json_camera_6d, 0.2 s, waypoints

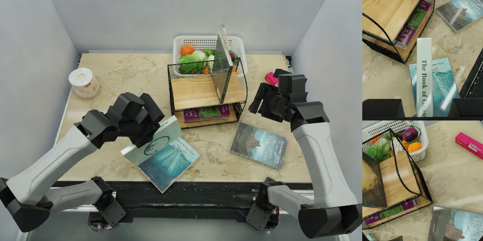R 270 -31 813, -8 -23 97, 94 30 15, 61. L -113 60 790, 51 9 85, 55 73 -41, 15. Camera 939, 1 -49 -87
{"right": {"position": [0.270, -0.031, 0.813], "rotation": [0.320, -0.928, -0.192, 0.944, 0.296, 0.147], "gripper": 0.061}, "left": {"position": [-0.113, 0.060, 0.790], "rotation": [0.655, -0.682, -0.324, 0.555, 0.726, -0.407], "gripper": 0.015}}

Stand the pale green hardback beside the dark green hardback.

{"right": {"position": [0.201, -0.020, 0.772], "rotation": [0.751, -0.646, 0.135, 0.617, 0.760, 0.205], "gripper": 0.060}, "left": {"position": [-0.013, 0.025, 0.810], "rotation": [0.765, -0.411, -0.495, 0.362, 0.911, -0.197], "gripper": 0.000}}
